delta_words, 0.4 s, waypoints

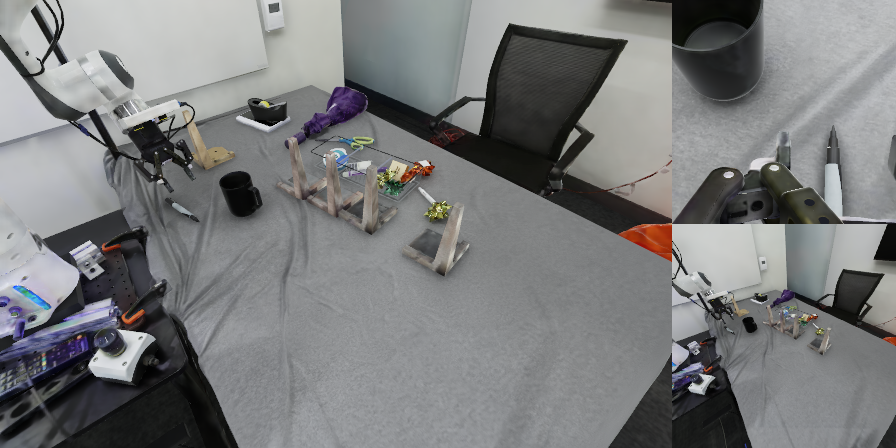R -435 501 731, 48 77 -41, -62 -3 -78, 62. Camera 611, -4 68 74, 100 6 0

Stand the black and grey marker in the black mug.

R left 61 down 79 away 27 tipnear 1 tipright 4 open 1
